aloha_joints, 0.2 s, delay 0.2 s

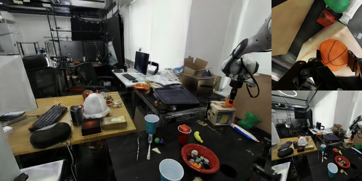R joints -34 55 -20 -86 24 138 -76, 445 -543 180, 1 0 -100, -20 98 -1, 49. Camera 237 577 592, 71 -61 -35, -65 -76 1
[-0.597, 0.954, -0.348, -1.507, 0.413, 2.404, -1.323, 0.55]

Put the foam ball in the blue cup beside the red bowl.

[-0.430, 0.660, -0.400, -1.857, 0.368, 2.450, -1.268, 0.40]
